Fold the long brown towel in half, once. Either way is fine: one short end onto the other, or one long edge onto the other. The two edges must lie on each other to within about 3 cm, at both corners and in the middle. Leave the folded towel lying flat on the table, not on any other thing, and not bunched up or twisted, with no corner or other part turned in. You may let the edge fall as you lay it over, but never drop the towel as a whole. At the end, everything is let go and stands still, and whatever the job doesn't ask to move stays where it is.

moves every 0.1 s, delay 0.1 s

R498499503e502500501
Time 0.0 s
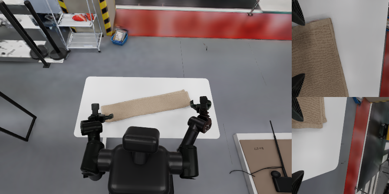C561 R615798417514551585598481496096e561778294 L427819391522575562598482487096e429779279

R494497511501498501500e508498504
R487493522501496503500e517496508
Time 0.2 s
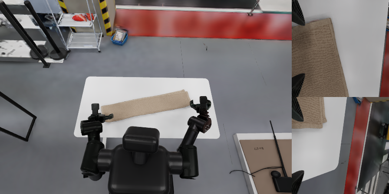C561 R614798418513551585598481496096e562778294 L427819391522575562598482487096e429779279

R482493529500494504500e525493512
R477493532500493503500e531490514
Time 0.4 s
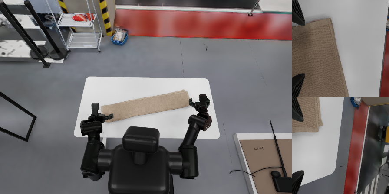C561 R611797423509550586599485499096e566777296 L427819391522575562598482487096e429779279

R477499529497493503500e535487514
R478507523493493503500e538484515
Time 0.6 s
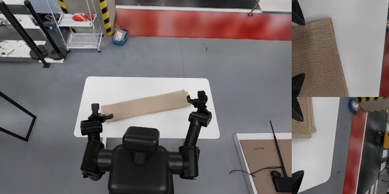C561 R606796429503551586599488504096e572775299 L427819391522575562598482487096e429779279

R483512516491494502500e539480515
R489518507489495501500e538478513
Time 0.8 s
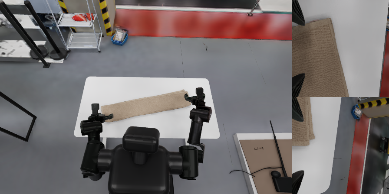C561 R601798433498556583599491509096e580771302 L427819391522575562598482487096e429779279

R497523497486496500500e536477512
R505524489485498499500e533476510
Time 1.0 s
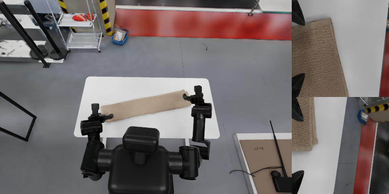C561 R599803434494563577599493513096e587767305 L427819391522575562598482487096e429779279

R511522485487500498500e528478507
R514520482488500498500e523481504
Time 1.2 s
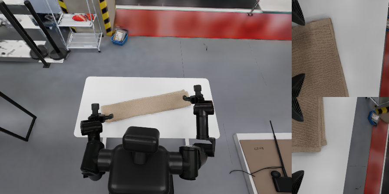C561 R600807431494571571599494515096e594762307 L427819391522575562598482487096e429779279

R513516483490501498500e517485503
R510508490494501498500e510490502
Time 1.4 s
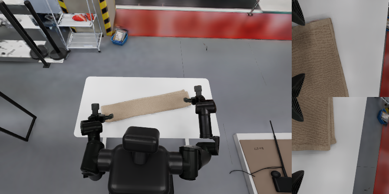C561 R602812427495576565599494515096e598759308 L427819391522575562598482487096e429779279

R504503496e504496501
hold
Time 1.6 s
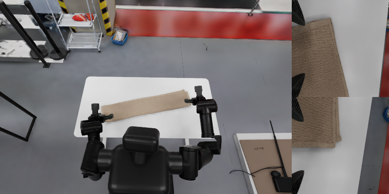C561 R604813426496578562599493514096e600757308 L427819391522575562598482487096e429779279

hold
hold
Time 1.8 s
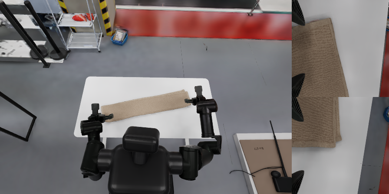C561 R604813426497578562599493515096e600757308 L427819391522575562598482487096e429779279

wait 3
R499505513496500500460
R498509526493501499460
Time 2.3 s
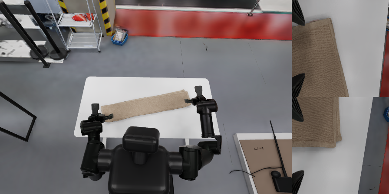C561 R605814426497579561599493514094e599756310 L427819391522575562598482487096e429779279

R496509532492501499460
R495511528492500499465
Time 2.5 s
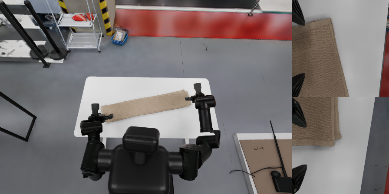C561 R604816432498583556599493514070e597752319 L427819391522575562598482487096e429779279

R498508520494500499481
R498508514496500499490
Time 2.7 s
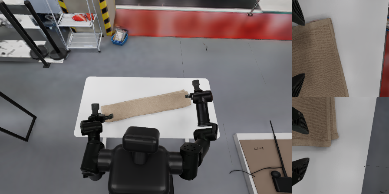C561 R604818436499585552599493514052e594748326 L427819391522575562598482487096e429779279

R499510510496500499500
R497511507496500500500
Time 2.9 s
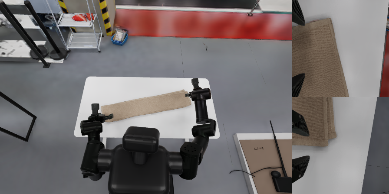C561 R604821439500587549599493514044e590744332 L427819391522575562598482487096e429779279

R498506505
R499505503
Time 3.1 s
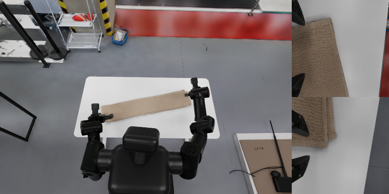C561 R603822440500588547599493514043e587742335 L427819391522575562598482487096e429779279

R499507503
R498508502
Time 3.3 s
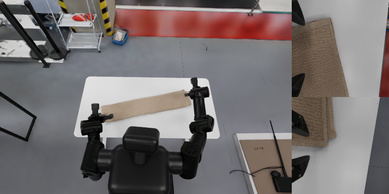C561 R604824440500589547599493514043e586741336 L427819391522575562598482487096e429779279

R498506502
R498505502
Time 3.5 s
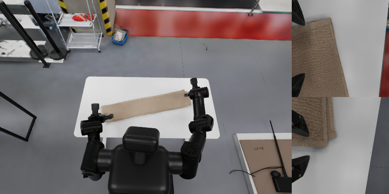C561 R604825441500589546599493514043e586741337 L427819391522575562598482487096e429779279

R498506502
R498504501
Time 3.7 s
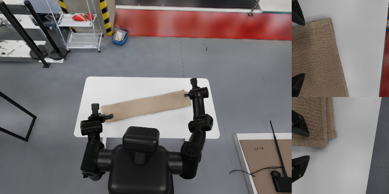C561 R604826441500589546599493514043e585741337 L427819391522575562598482487096e429779279

R498502501500500500460
R498500501500500500460
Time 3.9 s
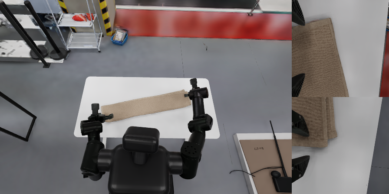C561 R604827441500589546599493514038e584741338 L427819391522575562598482487096e429779279

R498500501500500500466
R499501500500500500485
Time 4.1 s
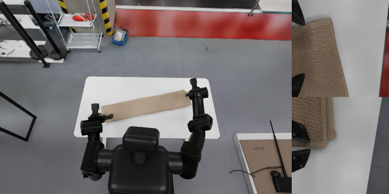C561 R603827441500589546599493514012e584740338 L427819391522575562598482487096e429779279

R499501500500500500491
R499501500500500500491
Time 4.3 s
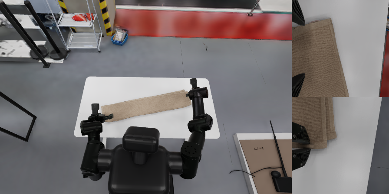C561 R603827441500589547599493514010e584740338 L427819391522575562598482487096e429779279

R499501500500500500491
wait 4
R508491497501501500491
R517482495502502500491
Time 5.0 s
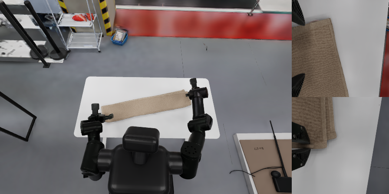C561 R603826441500589547599493514010e585741337 L427819391522575562598482487096e429779279

R530470493505504500491
R536463491506506500491
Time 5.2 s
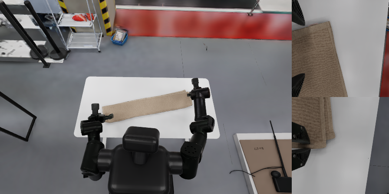C561 R607822440500588548599493512010e589742334 L427819391522575562598482487096e429779279

R540458489507507499491
R539455490507506500491
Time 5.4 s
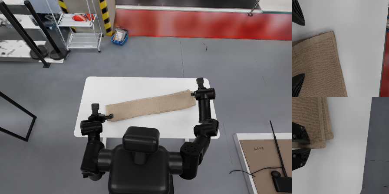C561 R614815438502586551600493507010e594743330 L427819391522575562598482487096e429779279

R539454488507504501491
R539453487506503501491
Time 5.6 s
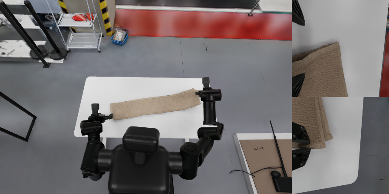C561 R622806436503583555600494503010e600742325 L427819391522575562598482487096e429779279

R536452486506502501491
R534450487506502502491
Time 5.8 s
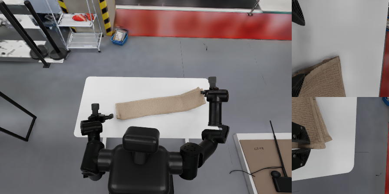C561 R629797433503581558600495501009e605740321 L427819391522575562598482487096e429779279

R531449485505501502491
R529447485505501502491
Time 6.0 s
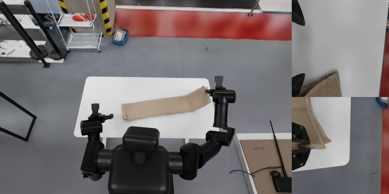C561 R634790431502580561600497500009e608738319 L427819391522575562598482487096e429779279

R523443486504501503491
R518441486504501503491
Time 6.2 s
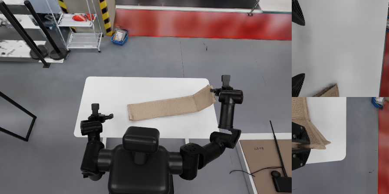C561 R640778427500578563600501500009e614733315 L427819391522575562598482487096e429779279

R505438490504500503491
R493440491503500504491
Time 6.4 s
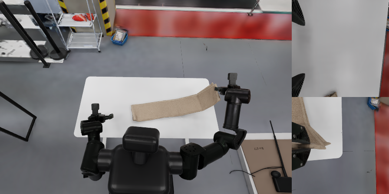C561 R643769425498577564600503499009e616730314 L427819391522575562598482487096e429779279

R477444497503500504491
R466449500502500505491e508469500
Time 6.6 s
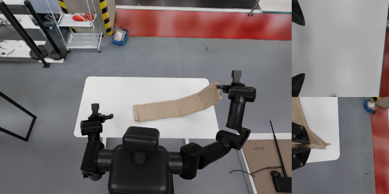C561 R640756422496576565600507498009e618724314 L427819391522575562598482487096e429779279

R455456503502499505491e511462495
R455458499501501505491e510462494
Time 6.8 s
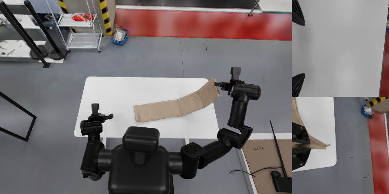C561 R632749422492575566599510500009e619720315 L427819391522575562598482487096e429779279

R445459497500501504491e506471498
R437459497500501504491e500482504
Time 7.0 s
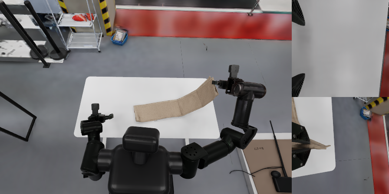C561 R625744422491575566599513500009e620715314 L427819391522575562598482487096e429779279

R431463495500500504491e500489503
R426467494501500504491
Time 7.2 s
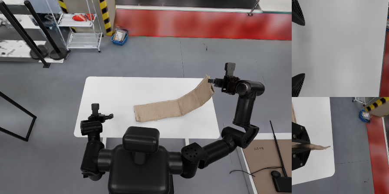C561 R616739422489574566599515499009e620713315 L427819391522575562598482487096e429779279

R425476493
R426485492
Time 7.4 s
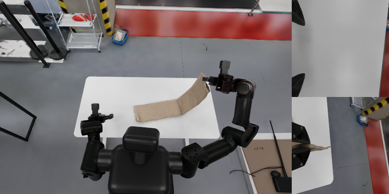C561 R603733421488573567598517499009e620712315 L427819391522575562598482487096e429779279

R439497494
R454501496
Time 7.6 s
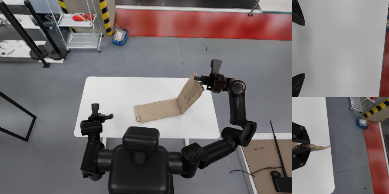C561 R589730420487574567598518498009e620713315 L427819391522575562598482487096e429779279

R475500498e499497502
R491501499e501495500
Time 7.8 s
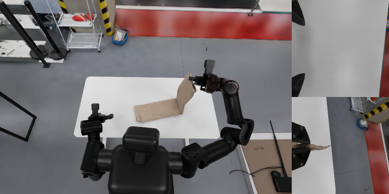C561 R581730419487574566598518499009e619713316 L427819391522575562598482487096e429779279

R502498500
R501498500
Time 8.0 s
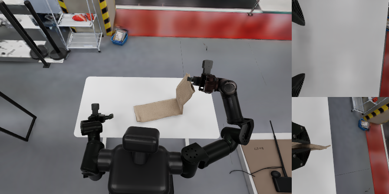C561 R580731419487574566598518499009e620713316 L427819391522575562598482487096e429779279

hold
hold
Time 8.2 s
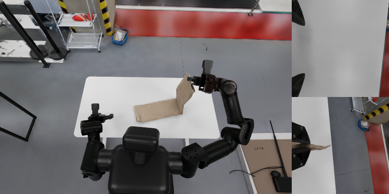C561 R580731419487574566598518499009e620713316 L427819391522575562598482487096e429779279

hold
hold
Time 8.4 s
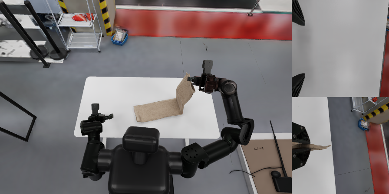C561 R580731419487574566598518499009e620713316 L427819391522575562598482487096e429779279

hold
hold
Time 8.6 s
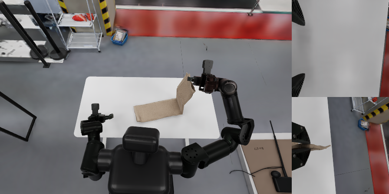C561 R580730419487574566598517499009e620712316 L427819391522575562598482487096e429779279

hold
R476500498500498500491
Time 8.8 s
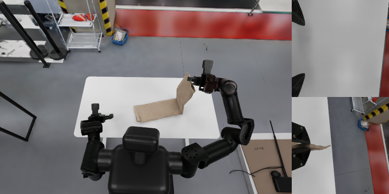C561 R580730419487574566598517499009e620712316 L427819391522575562598482487096e429779279

R453502497500496500491
R439506495499493500491
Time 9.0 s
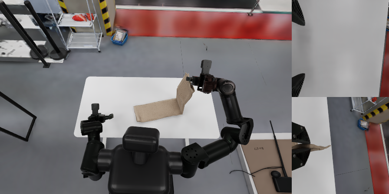C561 R575730418487574566598517500009e619713317 L427819391522575562598482487096e429779279

R440509494499493500491
R442513494500493500491e491504513
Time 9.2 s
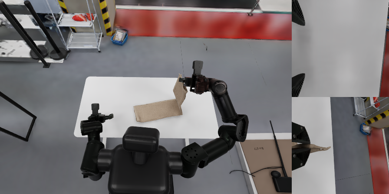C561 R563731417484574565598517504009e617715320 L427819391522575562598482487096e429779279

R444518493500494499491e491504512
R449527491500495498491
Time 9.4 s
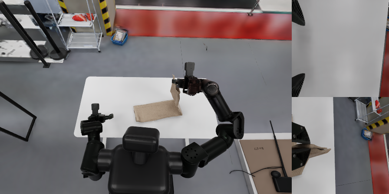C561 R551734415481574565598518508009e615716323 L427819391522575562598482487096e429779279

R450532490500496498491
R455540490499497497491
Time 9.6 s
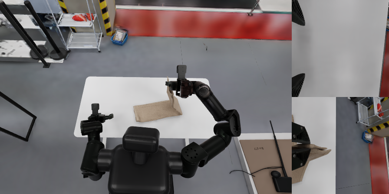C561 R541739414481573565598516511009e612719325 L427819391522575562598482487096e429779279

R457544490499496497491e487516510
R462548490499496497491e489516507
